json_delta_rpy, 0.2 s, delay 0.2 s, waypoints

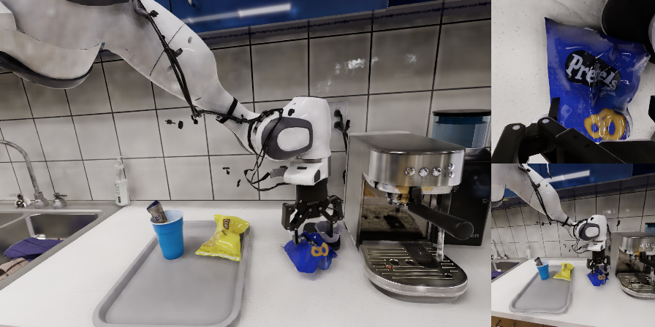R 547 -364 65, -2 -2 -100, 39 -92 1, 87. Camera -3 -337 414, 94 22 -25, 21 -97 -7

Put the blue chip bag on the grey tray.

{"arm": {"position": {"x": 6.3, "y": -0.7, "z": -24.0}, "rotation": {"roll": 1.2, "pitch": -1.7, "yaw": 0.0}}}
